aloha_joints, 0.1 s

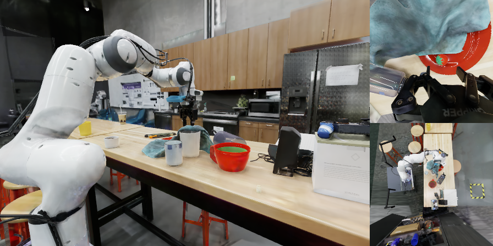R joints 18 23 -21 -83 8 106 21, 681 12 113, 1 0 -100, 42 91 0, 69. Camera -186 -469 288, 85 50 -16, 50 -87 -4
[0.310, 0.397, -0.360, -1.453, 0.135, 1.857, 0.371, 0.79]

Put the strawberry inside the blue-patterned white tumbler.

[0.297, 0.419, -0.358, -1.419, 0.144, 1.828, 0.345, 0.79]
